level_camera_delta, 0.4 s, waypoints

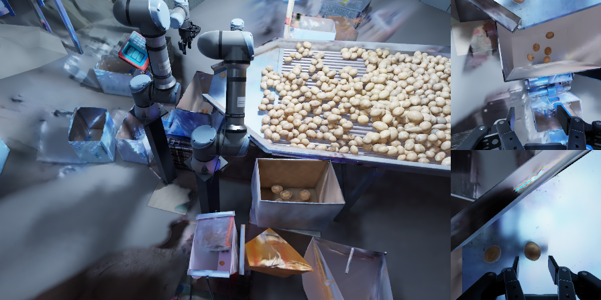R 67 1163 1510, 0 100 0, 100 0 -5, 48. L -243 1073 1579, 0 100 0, -40 0 -92, 67. Camera 1203, 0 80 59, 100 0 0

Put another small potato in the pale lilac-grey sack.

R500550500500500500501 L500500500500500500499
